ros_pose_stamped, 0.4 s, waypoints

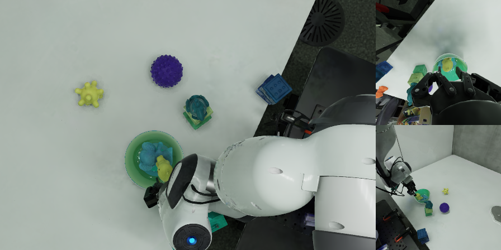R 423 142 127, 24 -19 -95, 65 76 2, 51. Camera 415 59 1363, 1 -4 -100, -92 -40 0
pose: {position: {x: 0.4232, y: 0.1423, z: 0.1265}, orientation: {x: 0.346, y: 0.925, z: -0.047, w: 0.149}}
gripper: {position: 0.0514}

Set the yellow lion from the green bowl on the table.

pose: {position: {x: 0.4335, y: 0.1385, z: 0.0847}, orientation: {x: 0.336, y: 0.930, z: -0.044, w: 0.145}}
